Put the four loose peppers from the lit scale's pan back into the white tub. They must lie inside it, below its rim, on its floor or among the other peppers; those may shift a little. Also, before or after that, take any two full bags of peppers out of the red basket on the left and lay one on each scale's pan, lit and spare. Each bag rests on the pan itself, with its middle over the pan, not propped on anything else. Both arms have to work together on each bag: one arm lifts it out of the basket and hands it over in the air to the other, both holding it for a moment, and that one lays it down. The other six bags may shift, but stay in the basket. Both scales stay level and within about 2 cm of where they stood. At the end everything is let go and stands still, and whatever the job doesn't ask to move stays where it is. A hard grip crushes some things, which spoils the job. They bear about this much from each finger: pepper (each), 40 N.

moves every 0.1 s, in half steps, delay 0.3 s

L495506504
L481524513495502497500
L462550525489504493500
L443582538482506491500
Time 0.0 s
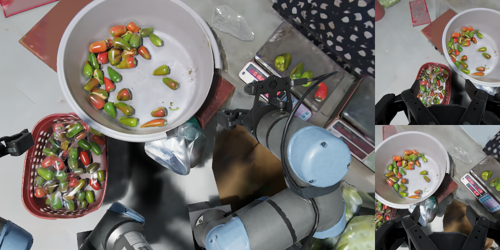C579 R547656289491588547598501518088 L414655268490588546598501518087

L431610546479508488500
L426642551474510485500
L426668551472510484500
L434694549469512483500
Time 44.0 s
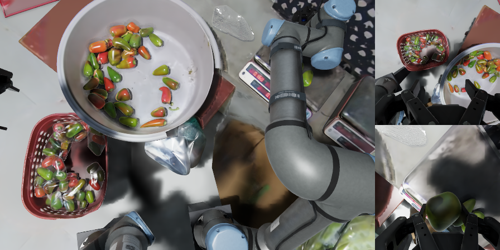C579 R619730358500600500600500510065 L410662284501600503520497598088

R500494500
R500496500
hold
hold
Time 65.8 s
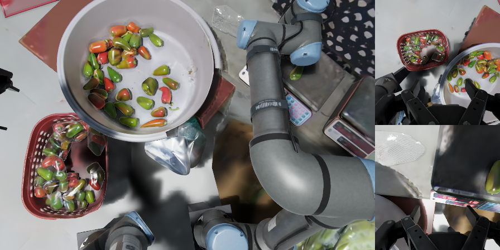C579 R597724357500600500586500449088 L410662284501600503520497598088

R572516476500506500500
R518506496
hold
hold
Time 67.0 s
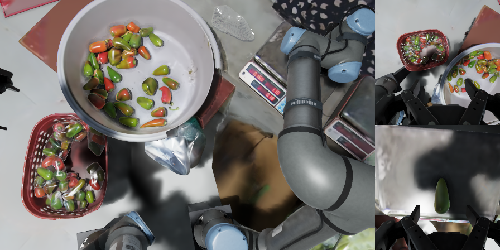C579 R634731348500600500580500440088 L410662284501600503520497598088

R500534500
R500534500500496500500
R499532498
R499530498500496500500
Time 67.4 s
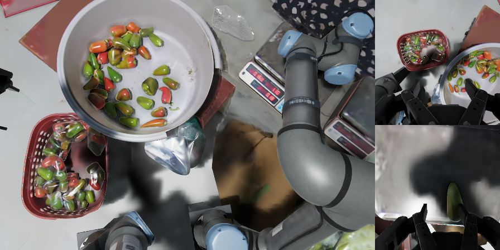C579 R634736348500600500581500441063 L410662284501600503520497598088

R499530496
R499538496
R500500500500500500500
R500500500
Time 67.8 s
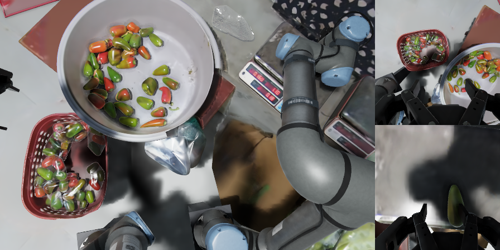C579 R635739349500600501582500443064 L410662284501600503520497598088

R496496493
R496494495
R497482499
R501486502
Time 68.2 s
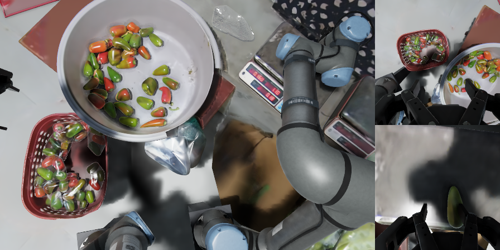C579 R635738349501600502582500443063 L410662284501600503520497598088

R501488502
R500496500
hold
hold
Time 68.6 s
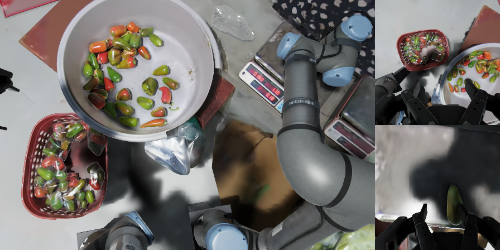C579 R635737348501600502582500443064 L410662284501600503520497598088

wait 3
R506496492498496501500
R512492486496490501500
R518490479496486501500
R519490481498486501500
